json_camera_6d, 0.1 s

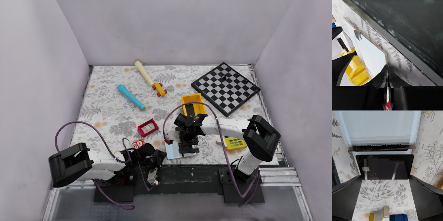R 124 178 970, -21 53 82, -13 -85 51, 85. L -7 235 962, 74 25 63, -66 47 58, 0. Camera 953, -1 -53 -85
{"right": {"position": [0.124, 0.178, 0.970], "rotation": [-0.968, 0.000, -0.250, -0.133, -0.847, 0.515], "gripper": 0.085}, "left": {"position": [-0.007, 0.235, 0.962], "rotation": [0.153, 0.844, -0.514, -0.659, 0.475, 0.583], "gripper": 0.000}}

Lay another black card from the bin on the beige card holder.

{"right": {"position": [0.160, 0.173, 0.967], "rotation": [-0.967, 0.020, -0.253, -0.157, -0.832, 0.533], "gripper": 0.079}, "left": {"position": [-0.009, 0.237, 0.964], "rotation": [0.152, 0.841, -0.519, -0.664, 0.476, 0.577], "gripper": 0.000}}
